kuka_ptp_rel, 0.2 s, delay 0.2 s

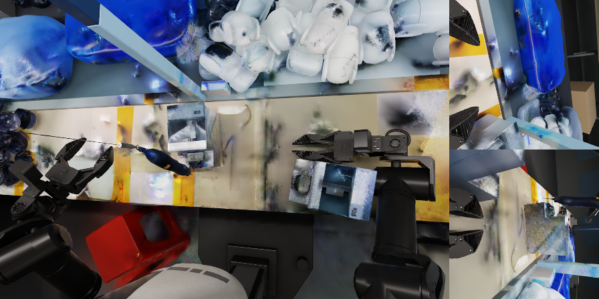R joints -17 -30 14 -47 -16 -30 90, 371 -211 36, 2 94 -35, 100 -4 -5, 17. L joints 19 10 29 -154 -13 74 -54, 378 341 220, 79 -20 -58, -26 -97 -1, 92. Camera 309 -210 849, 7 27 -96, 2 -96 -27

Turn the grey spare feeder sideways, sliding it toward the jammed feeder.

R: PTP_REL {A1 -0.37, A2 0.28, A3 0.24, A4 0.65, A5 -0.08, A6 -0.80, A7 0.87}
R: GRIP(18.0)
